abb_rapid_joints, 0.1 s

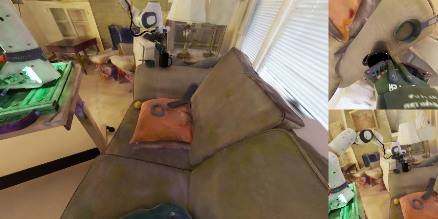R joints 23 60 -4 -74 5 145 3, 732 259 335, 16 4 -99, -23 97 0, 7. Camera 355 -744 685, 28 68 -68, 93 -37 1
MoveAbsJ [23.1,60.3,-4.3,-74.5,5.2,145.2,3.0], vmax, fine, tool0;
g_MoveTo 7.2;

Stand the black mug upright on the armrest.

MoveAbsJ [23.8,62.4,-5.0,-72.7,5.4,147.3,5.0], vmax, fine, tool0;
g_MoveTo 0.4;
